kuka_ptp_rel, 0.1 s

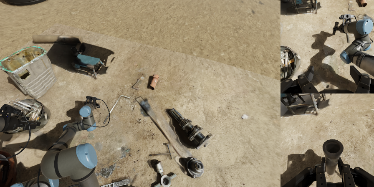R joints -51 -132 -91 -7 86 25, 738 188 103, 58 35 -74, 28 -93 -22, 35. L joints -46 -53 -111 -85 72 41, 373 266 428, 48 0 -88, -1 -100 -1, 87. Camera 328 -442 1171, 52 21 -83, 37 -93 0

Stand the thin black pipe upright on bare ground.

R: PTP_REL {A1 1.58, A2 0.10, A3 -2.07, A4 3.56, A5 -1.72, A6 -2.73}
R: GRIP(0.5)
L: GRIP(87.5)
